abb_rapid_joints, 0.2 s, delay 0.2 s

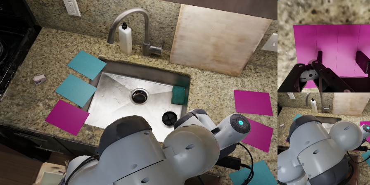R joints -79 18 19 -132 -9 148 -46, 271 -447 9, -1 1 -100, 10 99 1, 60. Camera -3 -165 1023, 46 5 -89, 12 -99 0
MoveAbsJ [-78.7,18.0,19.1,-132.2,-9.2,147.8,-45.8], vmax, fine, tool0;
g_MoveTo 59.6;

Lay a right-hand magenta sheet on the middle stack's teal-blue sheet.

MoveAbsJ [-72.9,19.0,19.2,-134.1,-10.7,151.3,-38.0], vmax, fine, tool0;
g_MoveTo 59.5;
